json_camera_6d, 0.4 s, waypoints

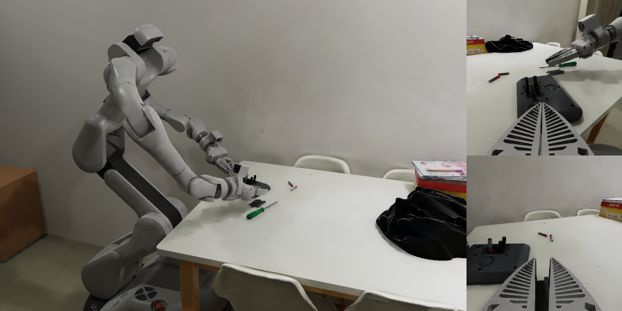R 113 138 1917, 60 9 80, 77 22 -60, 25. L 1 83 2113, 55 63 -55, -80 21 -56, 0. Camera 838, 0 -94 -34
{"right": {"position": [0.113, 0.138, 1.917], "rotation": [0.226, -0.972, -0.064, 0.768, 0.218, -0.602], "gripper": 0.025}, "left": {"position": [0.001, 0.083, 2.113], "rotation": [0.235, -0.745, -0.624, -0.804, 0.212, -0.556], "gripper": 0.000}}

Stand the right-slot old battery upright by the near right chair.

{"right": {"position": [0.073, 0.106, 1.958], "rotation": [0.243, -0.970, -0.035, 0.772, 0.215, -0.598], "gripper": 0.026}, "left": {"position": [-0.003, 0.092, 2.123], "rotation": [0.262, -0.728, -0.633, -0.799, 0.205, -0.565], "gripper": 0.000}}
